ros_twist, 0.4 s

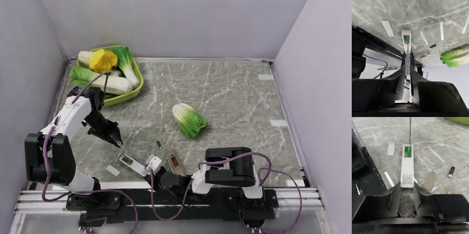R 104 107 18, 52 78 -34, 84 -55 0, 35. L 187 217 140, -19 -28 -94, 83 -55 -1, 14. Camera -191 19 969, 51 -3 -86, -1 -100 3

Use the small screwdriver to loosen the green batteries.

right_twist: {linear: {x: 0.000, y: 0.000, z: 0.000}, angular: {x: 0.00, y: 0.00, z: 0.00}}
right_gripper: {position: 0.023}
left_twist: {linear: {x: 0.000, y: 0.000, z: -0.002}, angular: {x: 0.00, y: 0.00, z: 0.00}}
left_gripper: {position: 0.000}
